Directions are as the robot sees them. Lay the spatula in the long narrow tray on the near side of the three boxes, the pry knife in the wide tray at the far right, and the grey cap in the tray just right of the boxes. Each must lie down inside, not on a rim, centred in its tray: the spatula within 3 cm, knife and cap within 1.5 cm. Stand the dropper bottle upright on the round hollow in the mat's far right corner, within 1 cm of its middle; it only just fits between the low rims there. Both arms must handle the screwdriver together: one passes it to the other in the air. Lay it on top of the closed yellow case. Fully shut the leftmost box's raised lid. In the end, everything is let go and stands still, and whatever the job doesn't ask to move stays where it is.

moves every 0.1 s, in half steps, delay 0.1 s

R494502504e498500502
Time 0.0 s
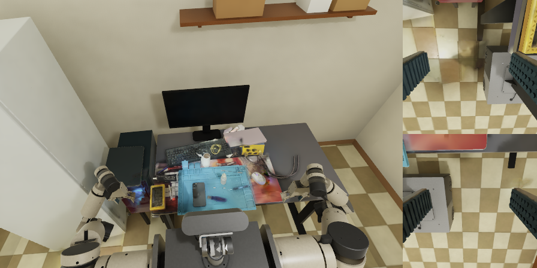C548 R609760361499600501600501507077e650724340 L388769368504600500600496507077e364732326

R477508516502502504500e494502504
R455514535503506510500e488506505
R440522550505506514500e479510509
R427530567509506515500e473512510
R418534582513508515500e467510514
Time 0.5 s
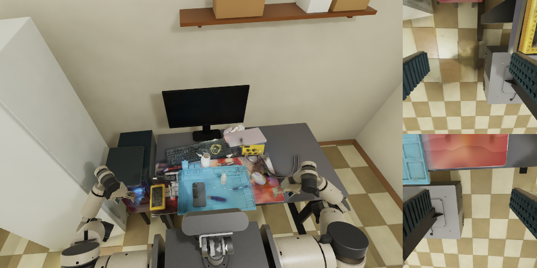C548 R596765373489599507599511502077e645726341 L388769368504600500600496507077e364732326

R417538596517506513500e463512513
R418542606521504510500e459514513
R424542613526502506500e455514513
R425540617532498502500e453516511
R430536615536494501500e453516507
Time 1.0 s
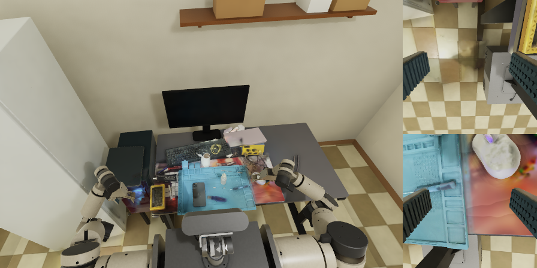C548 R573775405480593532598520502077e634729345 L388769368504600500600496507077e364732326

R432528607536488497500e453514507
R437522598537484493500e453512507
R438514584537482491500e458512503
R441508566533480488500e460510501
R444504550529480490500e466508502
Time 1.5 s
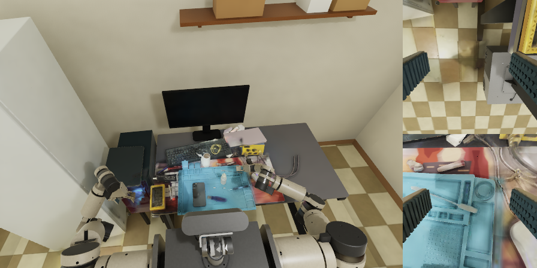C548 R555779431478577560597509524077e623733346 L388769368504600500600496507077e364732326

R451502537523482492500e472506500
R462500523517486491500e478504500
R477500510510492495500e488502499
R492502503e496502500
R500500500
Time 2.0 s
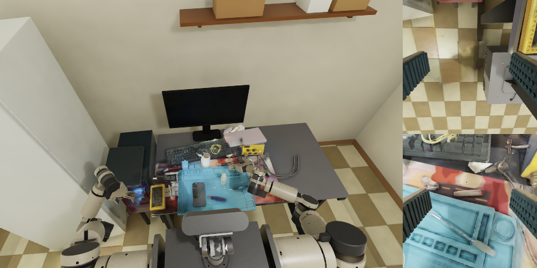C548 R546779438475570568594500534077e618734346 L388769368504600500600496507077e364732326

hold
hold
hold
R500500500500500500494
R500500500500500500494
R500500500500500500489
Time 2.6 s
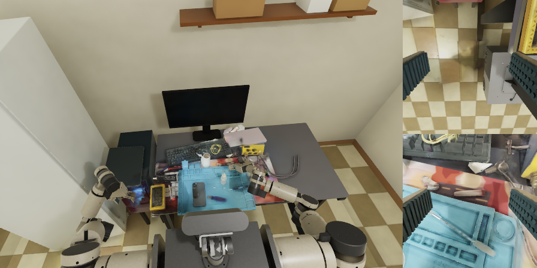C548 R546779437475569568594500535074e618734346 L388769368504600500600496507077e364732326

R500500500500500500489
R500500500500500500489
R500500500500500500489
R500500500500500500489
R500500500500500500489
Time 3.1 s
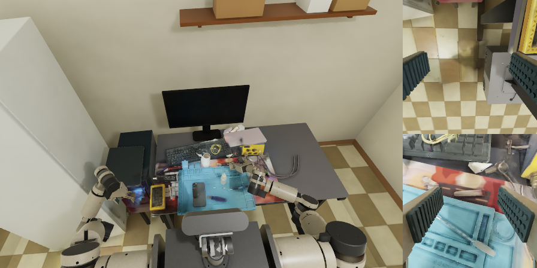C548 R546779437475569568594500535053e618734346 L388769368504600500600496507077e364732326

R500500500500500500489
R500500500500500500489
R500500500500500500489
R500500500500500500489
R500500500500500500489
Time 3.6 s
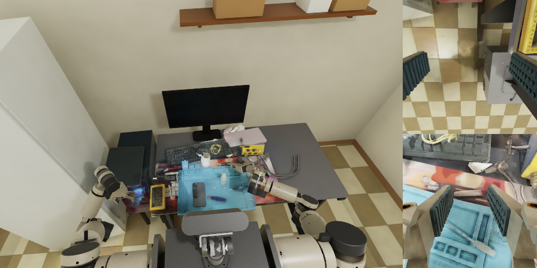C548 R546779437475569568594500535034e618734346 L388769368504600500600496507077e364732326

R500500500500500500489
R500500500500500500489
R500500500500500500489
R500500500500500500489
R500500500500500500490
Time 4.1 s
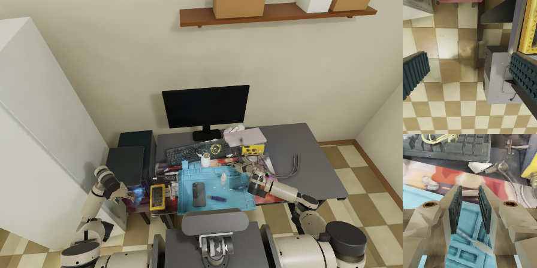C548 R546779437475569568594500535016e618734346 L388769368504600500600496507077e364732326

R500500500500500500492
R500500500500500500494
R500500500500500500495
hold
hold
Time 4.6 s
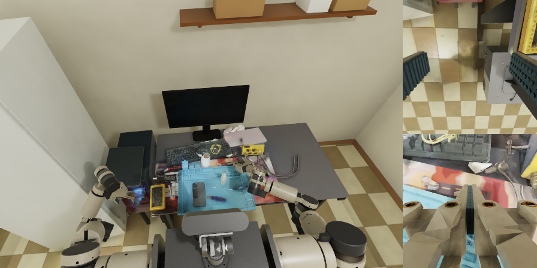C548 R546779437475569568594500535000e617734346 L388769368504600500600496507077e364732326

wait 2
R498512504500500500504
R497524508
R497526508
R498526506
R498518504
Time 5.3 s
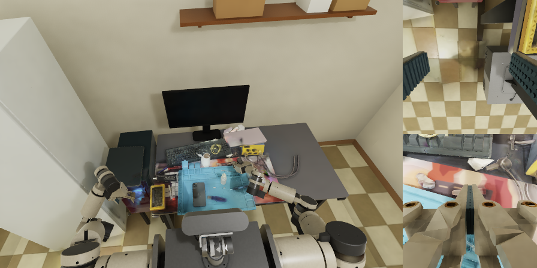C548 R546784439475569568594500535000e616735345 L388769368504600500600496507077e364732326

R497516508
R495520514
R493520516e476508496
R493520516e474508496
R493522516
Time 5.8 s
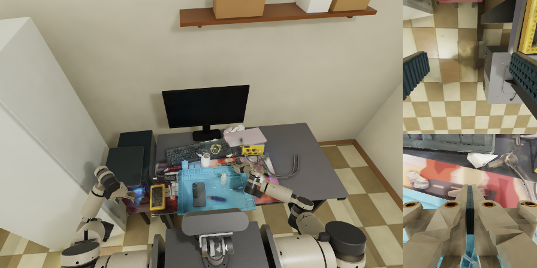C548 R545789442475569568594500535000e612736345 L388769368504600500600496507077e364732326

R497516512
R498506504
R498502502
R498502504
R500504504
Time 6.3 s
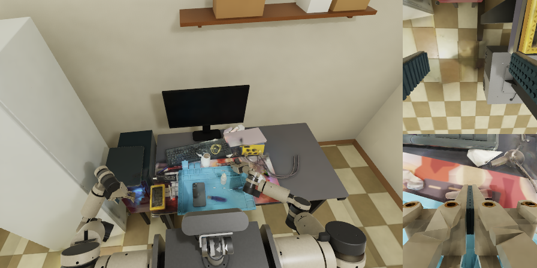C548 R544792445475570567594500534000e609736345 L388769368504600500600496507077e364732326

R502502504
R502500504
R502498506
R503500508
R503500508
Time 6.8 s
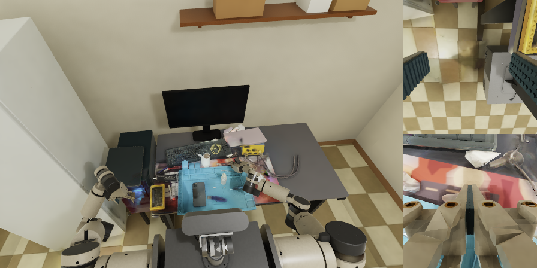C548 R544793446475570567594500534000e609736345 L388769368504600500600496507077e364732326

R504498506e490504497
R503498508e490504497
R501502508
R503500508
R504498506
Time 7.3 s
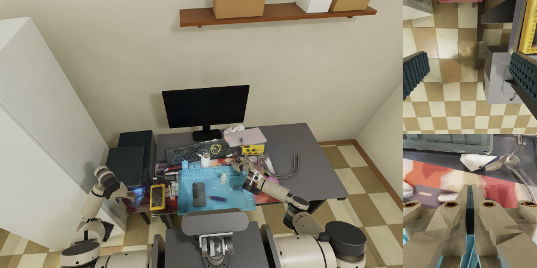C548 R545793448475570567594500534000e608736345 L388769368504600500600496507077e364732326

R502496502
R502494498
R505488492500500500540
R505482486500500500540
R505480484500500500540
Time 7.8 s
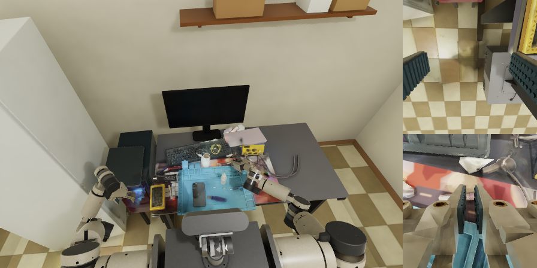C548 R546790447475570567594500535028e610736345 L388769368504600500600496507077e364732326

R505480484500500500540
R507480484500500502533
R507480484500500502520e509510491
R507480486500502500507e505510492
R503480484
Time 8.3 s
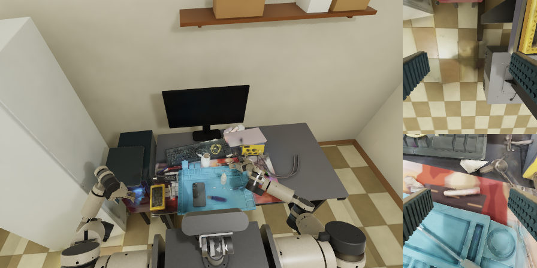C548 R548785443475570567594500534074e613737344 L388769368504600500600496507077e364732326

R503488492
hold
hold
hold
R492506505492500497500
R483512513484500495500
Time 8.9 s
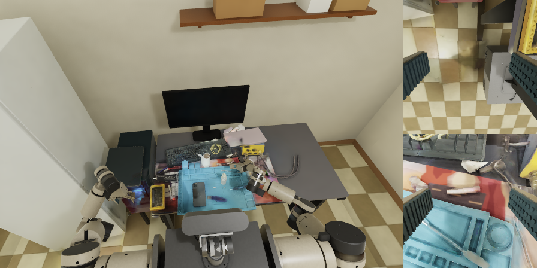C548 R548783441476571566594500534075e613737344 L388769368504600500600496507077e364732326

R481508515486498495500
R483508513486498493500
R483512515482500493500
R481508513484500495500
R489510511494500498500
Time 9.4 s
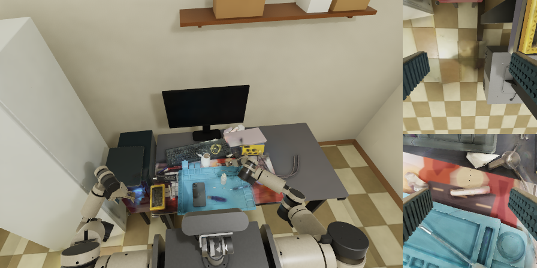C548 R544787445480582554594500534075e601727351 L388769368504600500600496507077e364732326

R493518512
R495522508e474504492
R498518506
R496516506
R498514506
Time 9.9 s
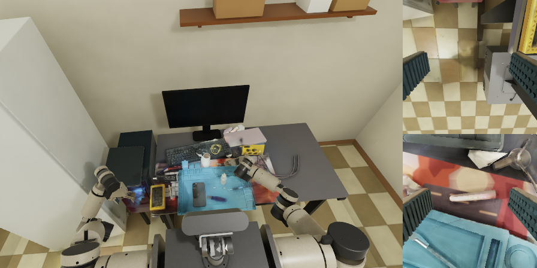C548 R542792448480583553594500534075e593725351 L388769368504600500600496507077e364732326

R498514506
R498512504
R498506502
R498504502
R498502502
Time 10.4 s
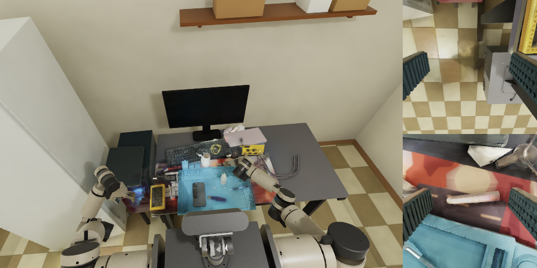C548 R542795449480583553594500534075e589724350 L388769368504600500600496507077e364732326

R500502502
R500502502500500500495
R500500500500500500495
R500500500500500500491
R500502500500500500491
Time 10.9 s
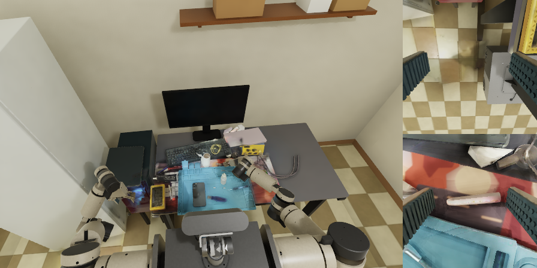C548 R542795449480583553594500534070e588724350 L388769368504600500600496507077e364732326

R498500500500500500491
R500500500500500500491
R500500500500500500491
R500500500500500500491
R500500500500500500491
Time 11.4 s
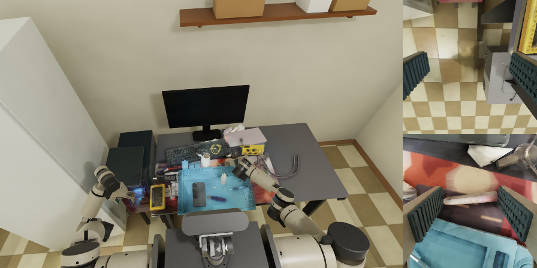C548 R542795449480582553594500534055e588724350 L388769368504600500600496507077e364732326

R500500500500500500491
R500500500500500500495
R500500500500500500495
R500488500500500500495
R500476500500500500505
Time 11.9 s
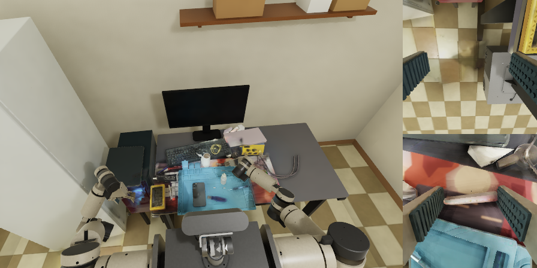C548 R542795449480583553594500534055e589724350 L388769368504600500600496507077e364732326

R500472502
R500476502
R500488500
hold
hold
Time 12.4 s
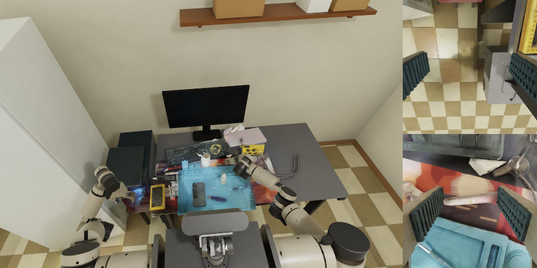C548 R542790449480583553594500535055e591723352 L388769368504600500600496507077e364732326

hold
R496498500e496500500
R480492497502502500500e492498499
R460484493506504500500e486496497
R445480490508504501500e478494496
R431478481510504501500e474492494
